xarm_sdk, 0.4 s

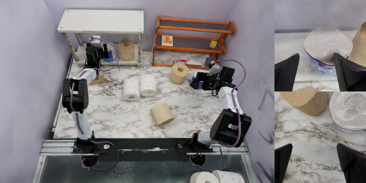R 347 -346 141, 70 30 -64, 13 -94 -30, 90. L 598 273 193, 99 -5 -12, -5 -100 0, 69. Camera -159 39 958, 49 -1 -87, -1 -100 0
right.set_servo_cartesian([347.0, -345.9, 140.7, -155.0, -45.0, -10.1])
right.set_gripper_position(850)
left.set_servo_cartesian([598.3, 273.2, 192.8, 178.2, -82.8, -1.2])
left.set_gripper_position(656)

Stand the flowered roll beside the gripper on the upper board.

right.set_servo_cartesian([347.0, -345.9, 140.7, -155.0, -45.0, -10.0])
left.set_servo_cartesian([517.5, 262.1, 267.1, 249.7, -83.2, -76.8])
left.set_gripper_position(602)
